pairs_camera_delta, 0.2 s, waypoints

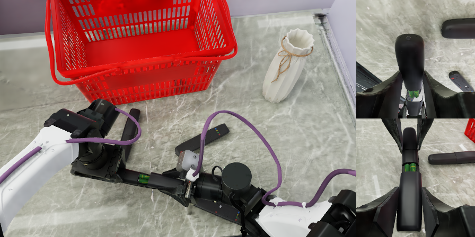R -32 149 781, -95 -16 27, 26 -87 43, 34. L -147 133 808, 1 44 90, 22 -88 42, 33. Camera 870, 0 -44 -90

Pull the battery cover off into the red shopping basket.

R: position x=+7 y=+10 z=+4 rotation rx=-0.4 ry=+0.7 rz=-2.1 grip=-34 | L: position x=-10 y=+4 z=+3 rotation rx=-0.1 ry=-3.1 rz=+2.1 grip=-33
